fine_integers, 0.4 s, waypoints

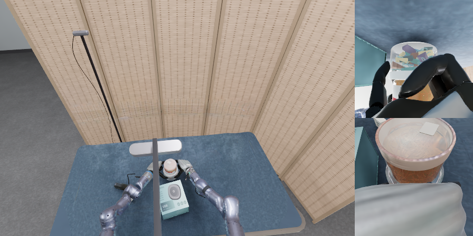R 577 -10 56, -5 78 -62, 100 6 0, 90, tips -16 73 139, -23 148 146, -31 82 98, -43 82 79, -60 84 69. L 576 52 53, 0 -79 -62, 100 1 -1, 89, tips 1 69 143, 8 142 155, 20 80 97, 33 81 78, 48 86 68. Camera -64 -26 1221, 71 -1 -71, -4 -100 -2
57688,-991,5632,-16181,-17274,-7869,9031,-1625,7309,13897,-2284,14801,14603,-3114,8244,9797,-4337,8162,7930,-5957,8359,6937,57584,5189,5314,16678,16908,-8205,8865,128,6881,14335,842,14224,15521,2037,8022,9739,3257,8136,7846,4781,8646,6772

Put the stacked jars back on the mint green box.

56642,-1012,14729,-16173,-17262,-7908,8045,-1625,7300,13902,-2284,14803,14603,-3114,8244,9796,-4337,8161,7930,-5957,8359,6937,56542,5176,14361,16675,16875,-8191,8056,128,6906,14318,841,14229,15521,2037,8022,9739,3257,8136,7846,4781,8646,6772
